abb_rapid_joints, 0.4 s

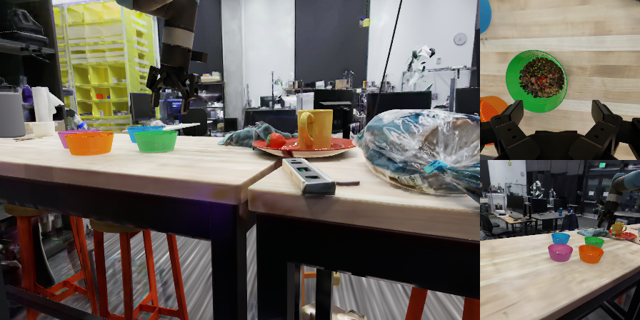R joints -207 -78 111 -117 -80 -26, 515 -67 117, -2 20 -98, -3 -98 -20, 85. Camera -182 -552 131, 91 37 -19, 38 -93 -1
MoveAbsJ [-207.3,-78.4,111.1,-116.7,-80.1,-26.2], vmax, fine, tool0;
g_MoveTo 85.0;

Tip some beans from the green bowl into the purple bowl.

MoveAbsJ [-207.8,-73.1,110.8,-120.7,-78.6,-32.1], vmax, fine, tool0;
